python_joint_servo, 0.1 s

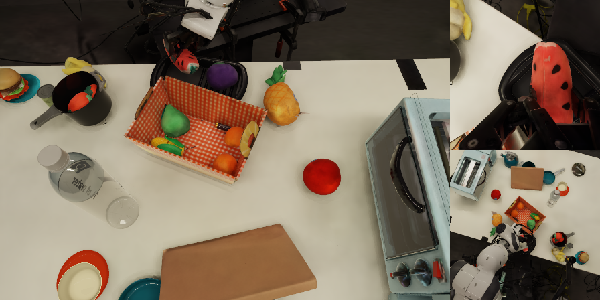R joints -20 7 -17 -155 -54 152 3, 265 -267 91, -26 -35 -90, -23 93 -30, 43. Camera 806 -366 631, -42 16 -89, 38 92 -2
arm.servo_j([-0.340, 0.118, -0.302, -2.712, -0.945, 2.645, 0.058])
arm.gripper.move(0.043)

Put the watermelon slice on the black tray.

arm.servo_j([-0.338, 0.240, -0.318, -2.653, -1.031, 2.698, 0.136])
arm.gripper.move(0.004)
